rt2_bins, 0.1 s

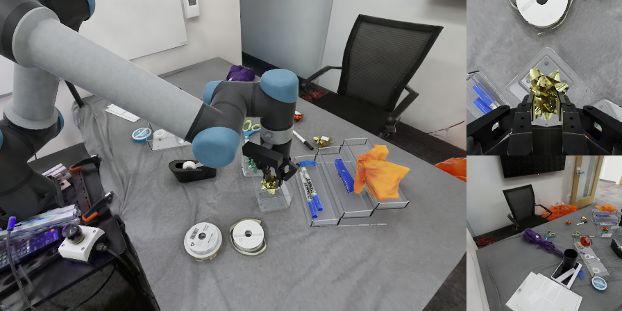R 600 -401 99, 0 0 -100, -34 94 0, 26. Camera 273 -731 613, 39 63 -67, 82 -57 -6

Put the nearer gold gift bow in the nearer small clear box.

0 128 128 123 128 128 128 254
